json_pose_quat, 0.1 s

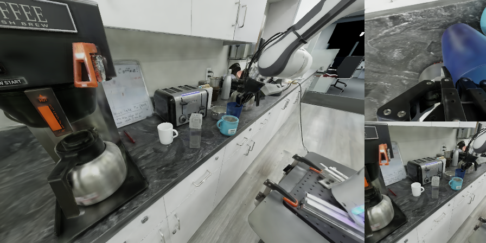R 503 -11 109, 34 7 -94, -2 100 7, 7. Camera 130 583 368, 75 -45 -49, -52 -85 -2
{"arm": {"position": [0.503, -0.011, 0.109], "rotation": [0.173, -0.002, 0.984, 0.034], "gripper": 0.007}}

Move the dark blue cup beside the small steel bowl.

{"arm": {"position": [0.506, -0.014, 0.129], "rotation": [0.174, 0.007, 0.984, 0.033], "gripper": 0.000}}
